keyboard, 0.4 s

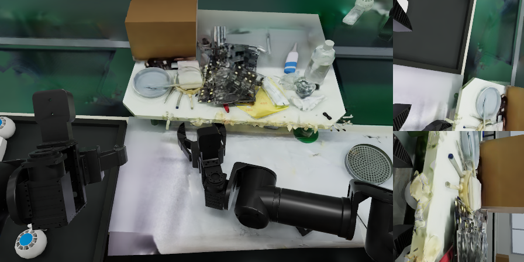R 4 713 489, -18 24 95, 98 -1 19, 78. L -207 546 300, -8 77 63, 99 0 14, 94. Camera 743, 0 84 54, 100 0 0

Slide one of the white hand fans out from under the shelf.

R> a2 f2 w12 L> d7 f2 w6 k3 l1
